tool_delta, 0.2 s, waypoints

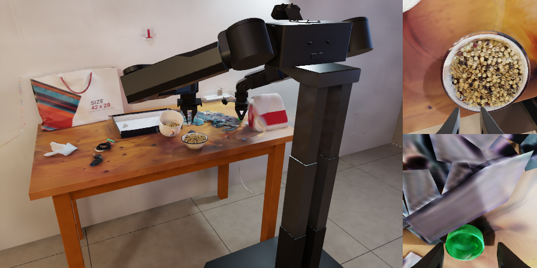R 217 580 1563, 5 100 -1, 14 0 99, 44. L -51 474 1233, 0 100 7, 100 0 9, 16. Camera 598, 0 40 92, 100 0 0

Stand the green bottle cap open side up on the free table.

R507494500500499497501 L500500500500500500501
